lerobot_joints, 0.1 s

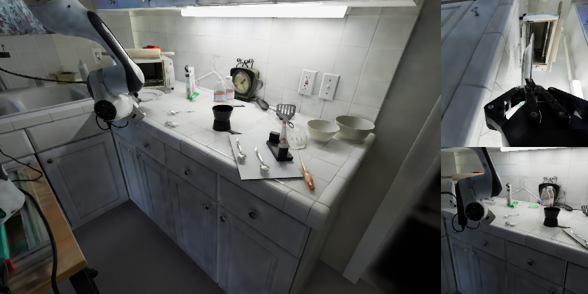R joints -16 18 22 -140 131 124 -76, 573 207 85, 66 72 -22, 15 16 98, 5. Camera 133 -776 419, 62 60 -51, 70 -71 1
{"j1.pos": -16.2, "j2.pos": 17.7, "j3.pos": 22.1, "j4.pos": -140.2, "j5.pos": 130.8, "j6.pos": 124.4, "j7.pos": -76.1, "grip.pos": 6}

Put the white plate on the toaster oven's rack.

{"j1.pos": -14.5, "j2.pos": 19.1, "j3.pos": 23.2, "j4.pos": -136.9, "j5.pos": 132.5, "j6.pos": 127.1, "j7.pos": -76.0, "grip.pos": 0}
